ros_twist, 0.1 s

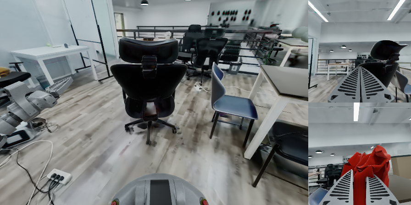R 249 -734 1132, 81 -55 21, -55 -83 -9, 36. L 451 428 952, 88 -42 23, -43 -90 0, 0. Base. Head 0 33. Camera -120 23 1179, 84 0 -54, -1 -100 -1

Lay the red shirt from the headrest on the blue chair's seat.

right_twist: {linear: {x: 0.007, y: -0.002, z: -0.014}, angular: {x: 0.00, y: 0.00, z: 0.00}}
right_gripper: {position: 0.000}
left_twist: {linear: {x: 0.001, y: 0.003, z: -0.005}, angular: {x: 0.00, y: 0.00, z: 0.00}}
left_gripper: {position: 0.000}
cmd_vel: {linear: {x: 0.000, y: 0.000}, angular: {z: 0.00}}
head: {pan: 0.00, tilt: 0.00}
